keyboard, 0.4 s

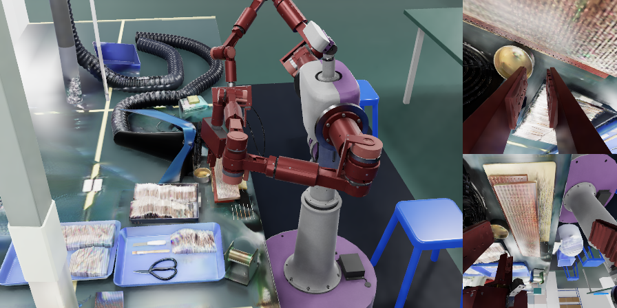R 7 1122 1858, 4 91 -41, 100 -1 8, 92. L -79 1179 1666, -14 99 -3, 43 4 -90, 17. Camera 1284, 0 56 83, 100 0 0

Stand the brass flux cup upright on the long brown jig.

R> d5 r10 w7 L> a9 r9 s4 k3 e15 j3 x1
